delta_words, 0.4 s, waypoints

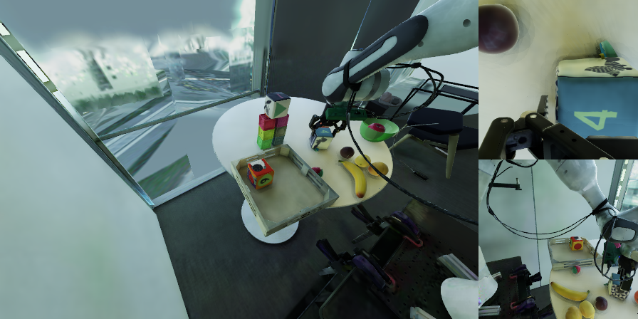R 398 460 597, 1 100 0, -99 1 13, 87. Camera 516, -1 72 69, 100 1 0

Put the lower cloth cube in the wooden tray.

R left 2 up 1 ccw 1 tipleft 1 open 1
